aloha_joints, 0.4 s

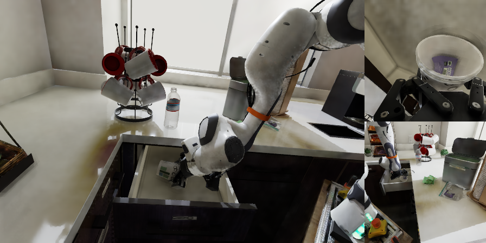R joints 19 37 9 -121 -120 148 97, 558 252 -118, 67 -9 -73, -46 73 -51, 76. Camera 172 682 369, 60 -69 -41, -71 -69 12
[0.330, 0.642, 0.154, -2.114, -2.099, 2.584, 1.701, 0.86]

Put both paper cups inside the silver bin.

[0.393, 0.612, 0.164, -2.222, -2.275, 2.328, 2.012, 0.85]
